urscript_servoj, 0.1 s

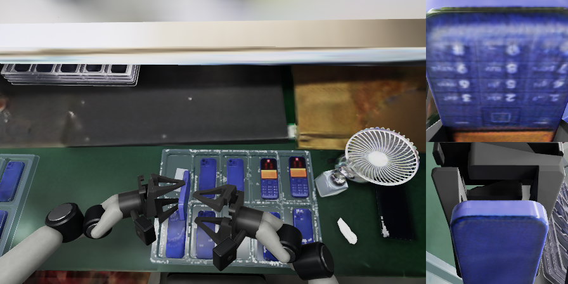R joints 15 35 -10 -134 -18 -24 -52, 388 24 214, 26 94 -21, 61 1 79, 71. L joints -34 58 -56 -95 -10 -45 -8, 427 71 185, 28 -94 -21, -62 -1 -79, 51. Camera 305 -25 772, 39 4 -92, 2 -100 -3
servoj([0.2573, 0.6170, -0.1675, -2.3382, -0.3212, -0.4258, -0.9017]) # right
rq_move(53) # right
servoj([-0.5859, 1.0132, -0.9729, -1.6588, -0.1726, -0.7910, -0.1329]) # left
rq_move(110) # left

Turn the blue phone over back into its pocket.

servoj([0.2396, 0.5945, -0.1923, -2.3138, -0.3399, -0.4274, -0.8982]) # right
rq_move(52) # right
rq_move(140) # left
